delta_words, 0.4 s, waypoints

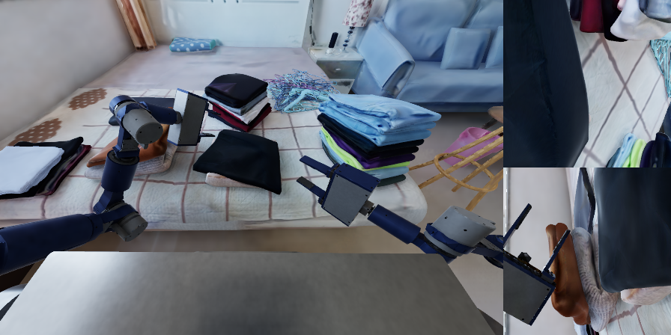R 165 382 312, -64 15 75, 10 99 -11, 80. L -138 367 523, 40 60 69, 31 -80 52, 76. Base. Camera 539, 1 76 65, 100 -2 0

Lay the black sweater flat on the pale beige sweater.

done
